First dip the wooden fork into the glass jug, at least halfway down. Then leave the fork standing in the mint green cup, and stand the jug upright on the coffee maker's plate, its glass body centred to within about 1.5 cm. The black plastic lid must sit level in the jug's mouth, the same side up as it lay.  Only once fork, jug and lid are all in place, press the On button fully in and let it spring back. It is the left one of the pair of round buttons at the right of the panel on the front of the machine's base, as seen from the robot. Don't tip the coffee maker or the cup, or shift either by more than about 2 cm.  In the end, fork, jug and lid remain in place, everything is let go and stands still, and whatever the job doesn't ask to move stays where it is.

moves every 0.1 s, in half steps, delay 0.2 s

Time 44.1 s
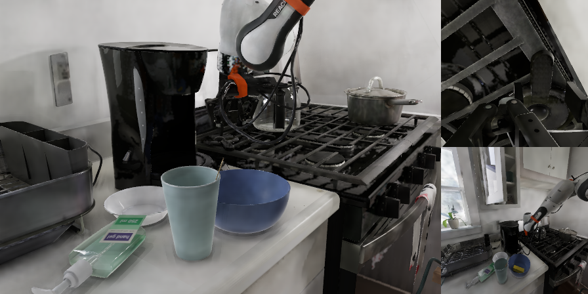C517 R504566497494597524405502470046e594441430

R487528499484494498500
R487526499487494499500
R487524499491494501500
R490522498494494500500
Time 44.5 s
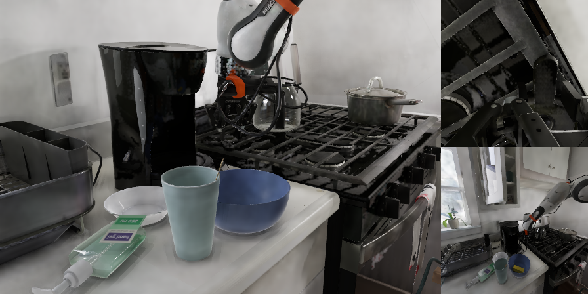C517 R504570497497599516405502470041e592443435

R490524498496494500500
R492524499497494501500
R491520501497494503500
R490514502497494503500
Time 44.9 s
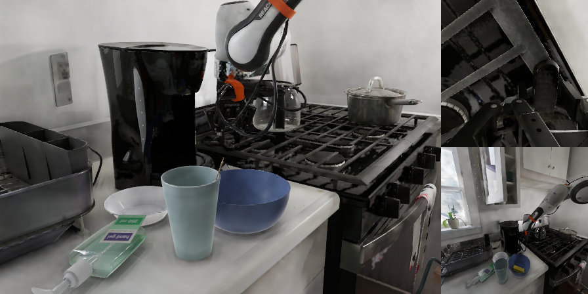C517 R503572497497599514405502469041e590444436

R490508504498496504500
R488504504498496504500
R488504504498496504500
R488504502498496504460
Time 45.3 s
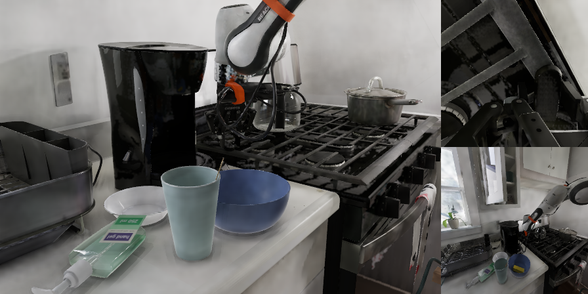C517 R504574497498599514405502469041e590445436

R492504503498496504460
R494504504499496502462
R494502504501498503472
R497502503501498503477
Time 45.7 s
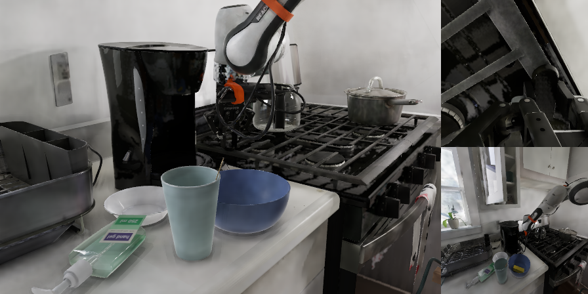C517 R503574497497599513405501468023e590445437

R497502501501500503477
R500502500500500500477
hold
hold
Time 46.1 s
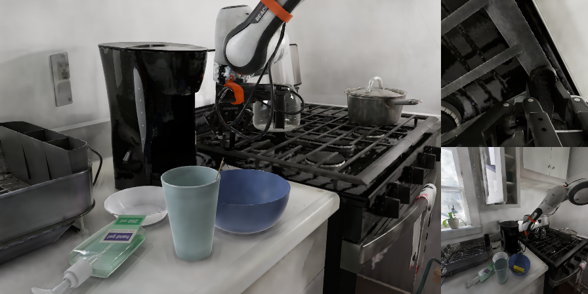C517 R502574497496599513406500467023e589445437

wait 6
R503478499
R503456499
R513420510500508500490
R526386520500514500490
R543362527499522497490
R558354528497530497490
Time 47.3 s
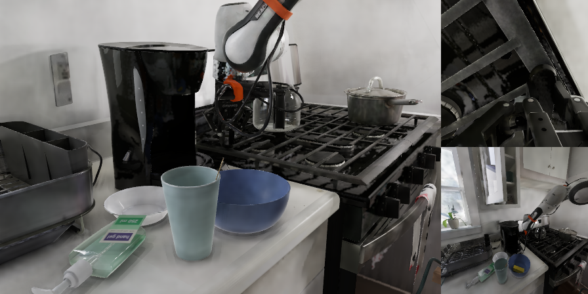C517 R502569500495599514405500468023e591443437

R568356529496532498490
R574362526496534498490
R578376537496534498490
R578390546496532498490
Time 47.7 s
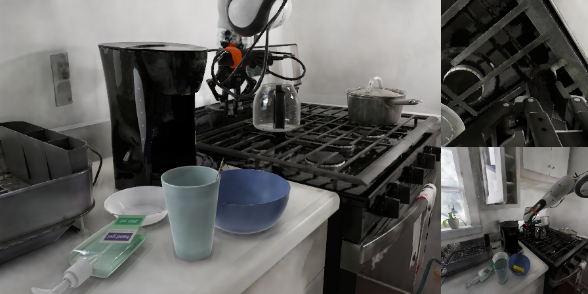C517 R506549508497599515402500481023e599435438

R573424559497526497490
R565452566497522497490
R557474565497518497490
R549488568497514497490
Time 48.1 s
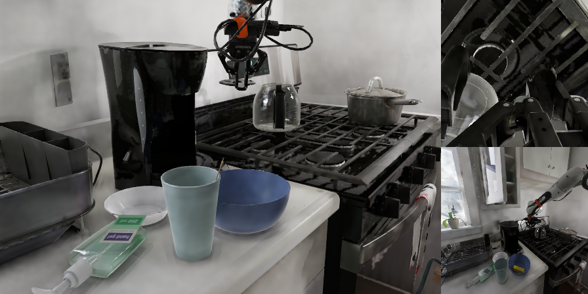C517 R514535518498599515400499494023e606429441

R542490565497510497490
R535490560497508497490
R524492551497506497490
R513494531
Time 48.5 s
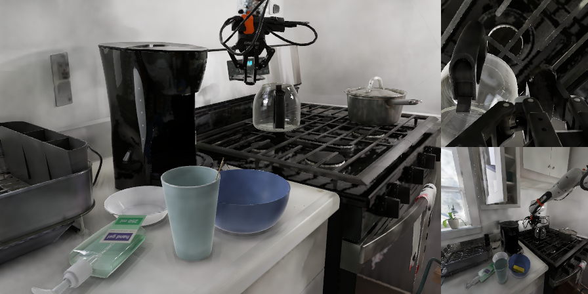C517 R521534529499599515400499500023e606429444

R509496525
R507498520
R507496520
R507496520
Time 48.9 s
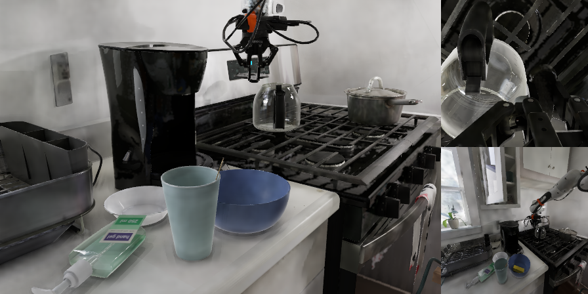C517 R523534535499599515400499501023e605429447

R508496518
R508496518497502497490
R508496516
R506494516
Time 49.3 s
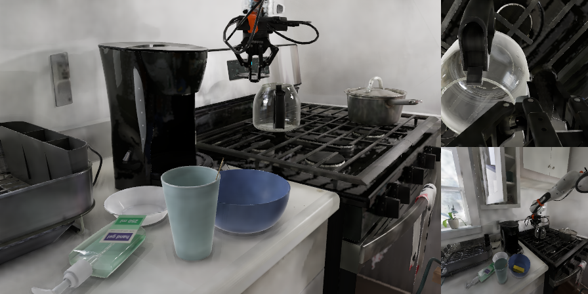C517 R524534538499599515400499502023e604430448

R504494510
R503494503
R500494500
R501494498
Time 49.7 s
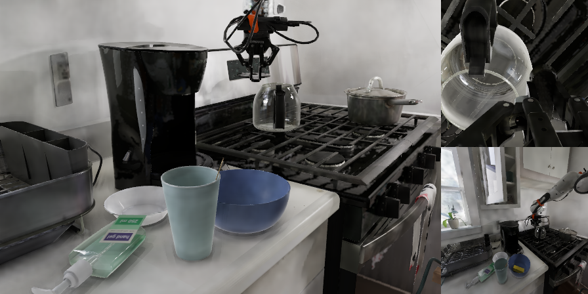C517 R524534540500599515400499502023e604431449

R501494498
R503494499
R503496499
hold
hold
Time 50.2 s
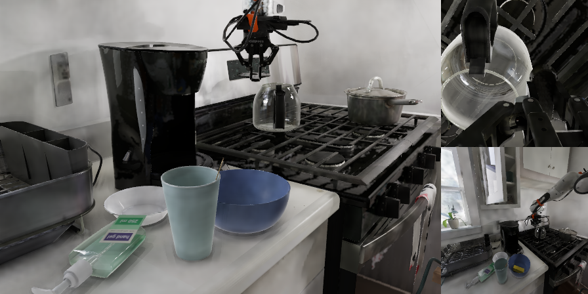C517 R524534540500599514400500502023e604431449

hold
hold
R527502487502502501490
R554502475
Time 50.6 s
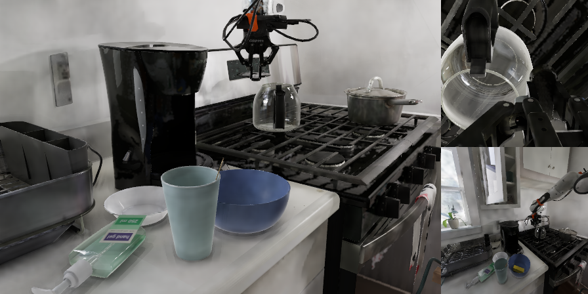C517 R524534540501599513400501502023e604430448

R568504466500504500490
R577504456
R572502452
R561502454500504506490
R551508456499502508490
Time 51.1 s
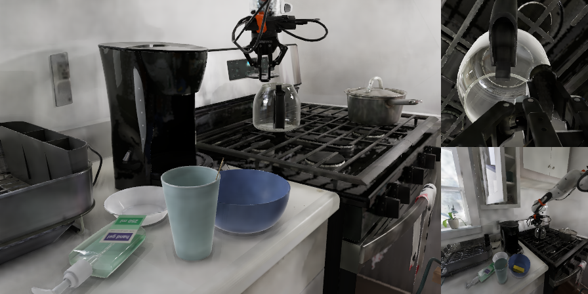C517 R534534538504599514400504503023e608427447

R543514459499502508490
R534516466501502507490
R522522472501502507490
R512524477501502507490
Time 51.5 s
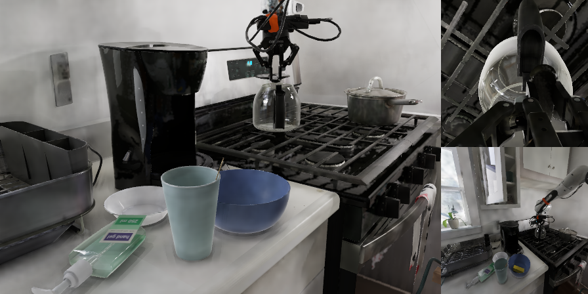C517 R540535535504599513400503504023e614424447

R506520481502502505490
R503520482
R501522483502502505490
R500526485502502505490
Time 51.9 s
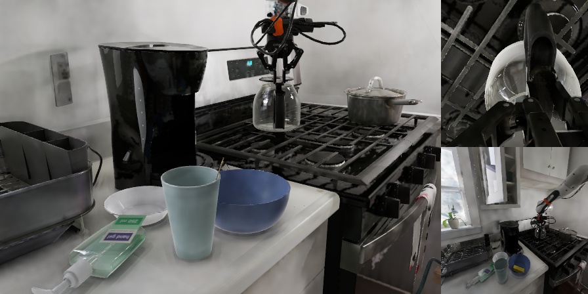C517 R541536534503599513400503504023e616423447

R500528485502502505490
R499524487502502505490
R498520490502502505490
R499516493502502505490
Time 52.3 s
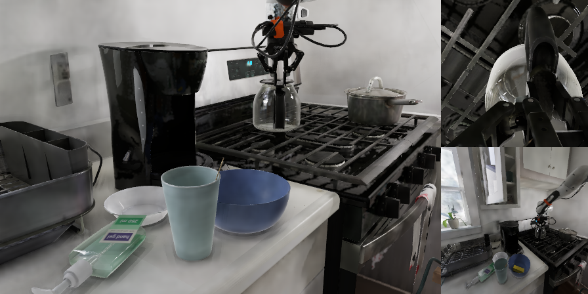C517 R542538532503599512400503503023e616423447

R498514495502502505490
R498514495502502505490
R498514495502502505490
R500512494
R500508494
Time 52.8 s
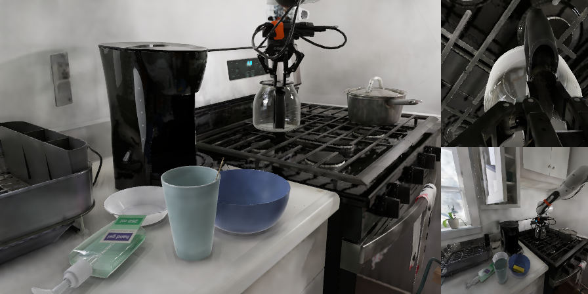C517 R541539532502599513400502503023e616423447

R500502496
R499498497
R499496497
R499496497
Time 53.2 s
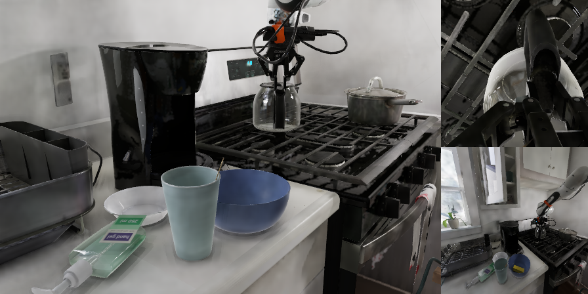C517 R542541532502599514400501504023e616423447

R499496497
R499496497
hold
hold
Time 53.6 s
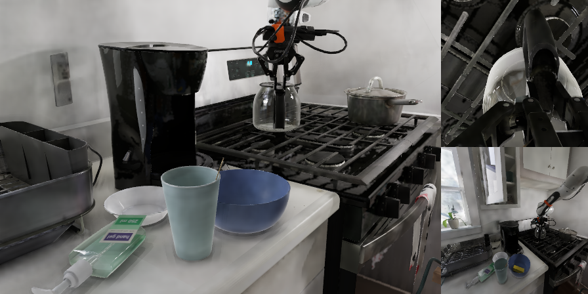C517 R541541532501599513400500504023e616423447

hold
hold
hold
R503500499501500498525
R502500501501500498525
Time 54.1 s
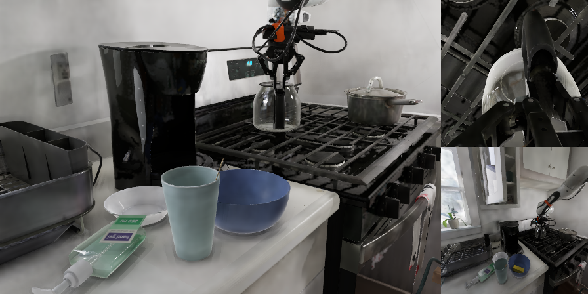C517 R541540532501599513400500504023e617422447

R502500501501500498525
R502500501501500498517
R502500501501500498508
hold
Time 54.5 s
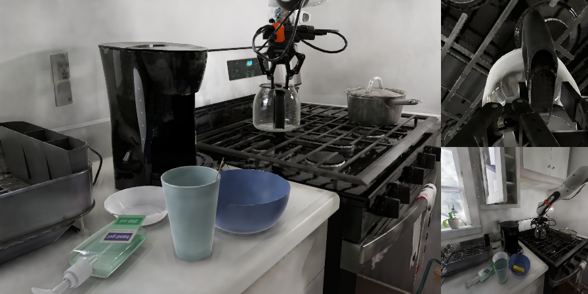C517 R541540532501599513400500504048e617422447

hold
hold
hold
hold
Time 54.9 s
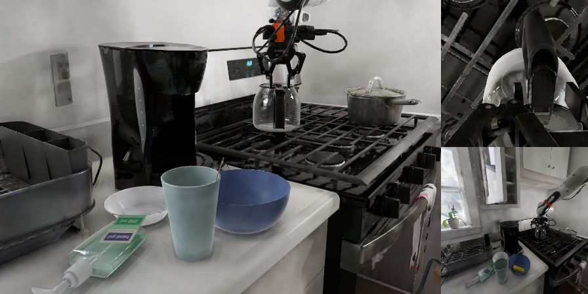C517 R541540532501599513400500504048e617422447

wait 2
R500514496513500499500
R499524491527500498500
R498526490528500501500
R497530492528500501500
R498528504526500500500
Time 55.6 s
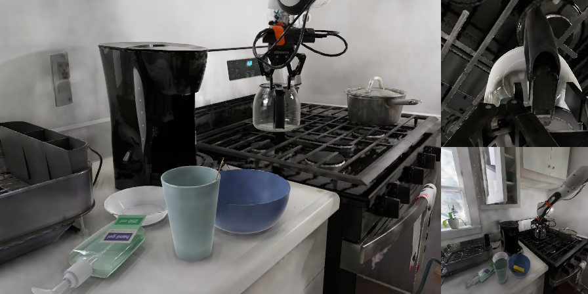C517 R541542530502598521400501505048e616423445

R501524513526500500500
R502518516523500501500
R500516520522500500500
R500516522519500501500
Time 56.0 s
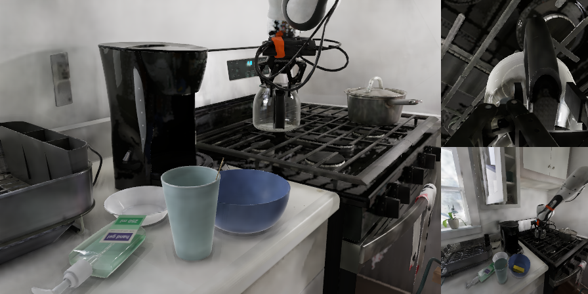C517 R541546528503596529400501505048e614424441

R499516523519500501500
R500512522516500502500
R499506517513498501500
R498502514510498502500
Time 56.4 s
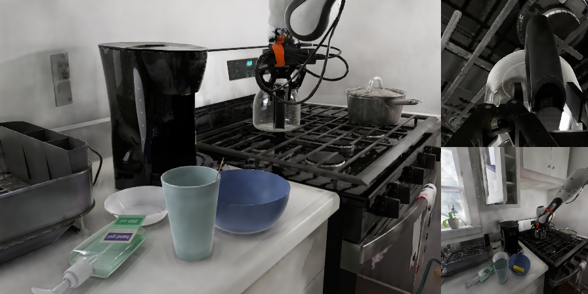C517 R541549529503594535400501506048e612425438

R496498514508498501500
R498496514507498503500
R498496514507498503500
R500498511506500502500
